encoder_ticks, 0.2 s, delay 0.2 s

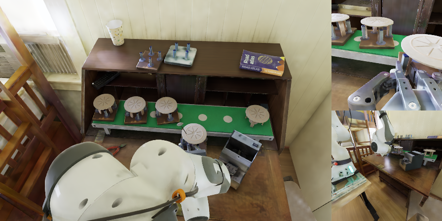R joints -72 10 24 -150 125 120 14, 469 -278 135, 97 0 -26, 1 -100 2, 17. Camera -18 -202 947, 64 -1 -77, -6 -100 -4
1232,2167,2319,338,3474,3411,2204,17

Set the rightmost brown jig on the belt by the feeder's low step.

1155,2097,2249,231,3307,3301,2214,0
